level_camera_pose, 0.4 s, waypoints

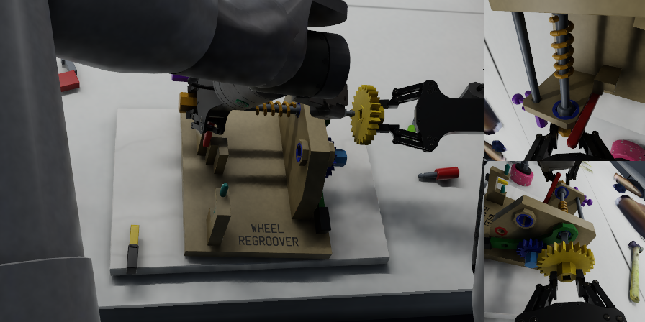R 308 632 543, -95 30 10, -6 -48 87, 24. L 63 623 521, -23 85 47, 6 50 -86, 24. Camera 750, 16 81 57, 98 -19 0
R577658386405530510494452587024 L516656380477585547506550414024

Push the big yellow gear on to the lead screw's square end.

R576657386405529510494451587000 L516656380477585547506550414000
